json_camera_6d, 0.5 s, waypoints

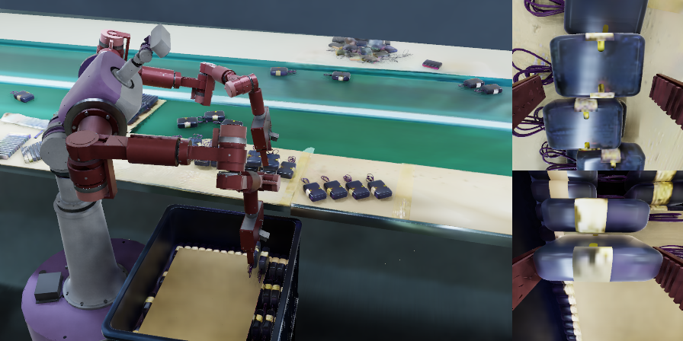R -8 275 1893, 4 83 56, -20 56 -80, 87. L 40 -57 2042, 17 83 53, -13 55 -82, 92. Camera 1173, 0 -83 -56
{"right": {"position": [-0.008, 0.275, 1.893], "rotation": [0.979, 0.082, -0.189, -0.202, 0.558, -0.805], "gripper": 0.087}, "left": {"position": [0.040, -0.057, 2.042], "rotation": [0.977, -0.073, -0.202, -0.129, 0.555, -0.822], "gripper": 0.092}}

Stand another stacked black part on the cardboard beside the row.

{"right": {"position": [-0.005, 0.294, 1.905], "rotation": [0.978, 0.084, -0.189, -0.203, 0.557, -0.805], "gripper": 0.046}, "left": {"position": [0.040, -0.038, 2.055], "rotation": [0.975, -0.076, -0.211, -0.135, 0.555, -0.821], "gripper": 0.086}}
